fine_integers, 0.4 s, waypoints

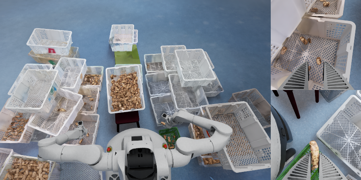R 362 -286 307, 18 8 -98, 76 -65 8, 21. L 368 536 236, 35 22 -91, 16 -97 -17, 41. Camera -90 25 1659, 54 -2 -84, -5 -100 0
36217,-28554,30676,28326,13195,3061,2104,36808,53602,23607,-28821,-1920,-5532,4136

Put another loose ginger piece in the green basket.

30214,-37401,18946,30456,8308,2603,0,36834,53613,23621,-28816,-1897,-5536,4281
